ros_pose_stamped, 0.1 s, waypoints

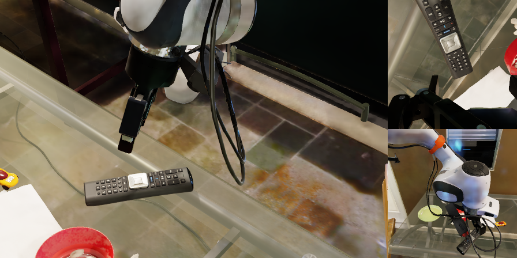R 563 -112 135, 24 23 -94, -6 97 22, 88. Camera 329 528 747, 15 -73 -66, -98 -20 0
pose: {position: {x: 0.5629, y: -0.1117, z: 0.1347}, orientation: {x: -0.015, y: 0.985, z: 0.116, w: 0.124}}
gripper: {position: 0.0884}

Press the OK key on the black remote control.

pose: {position: {x: 0.5664, y: -0.1126, z: 0.1341}, orientation: {x: -0.015, y: 0.985, z: 0.116, w: 0.127}}
gripper: {position: 0.0886}
